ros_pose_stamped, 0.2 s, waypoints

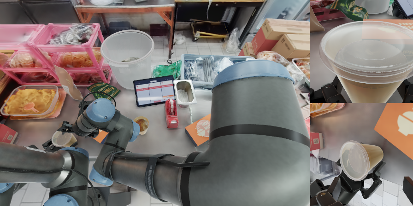R 283 376 140, 0 67 -75, 0 -75 -67, 88. L 296 456 28, 80 -47 -37, -50 -86 1, 75. Camera 74 6 744, 52 1 -85, -1 -100 -2
right_pose: {position: {x: 0.2830, y: 0.3763, z: 0.1401}, orientation: {x: -0.934, y: 0.000, z: -0.001, w: 0.356}}
right_gripper: {position: 0.0876}
left_pose: {position: {x: 0.2960, y: 0.4562, z: 0.0282}, orientation: {x: 0.801, y: -0.214, z: 0.539, w: 0.148}}
left_gripper: {position: 0.0749}

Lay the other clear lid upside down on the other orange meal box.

right_pose: {position: {x: 0.2905, y: 0.3872, z: 0.1284}, orientation: {x: -0.925, y: 0.001, z: 0.003, w: 0.381}}
left_pose: {position: {x: 0.2961, y: 0.4567, z: 0.0292}, orientation: {x: 0.800, y: -0.215, z: 0.540, w: 0.148}}
left_gripper: {position: 0.0746}
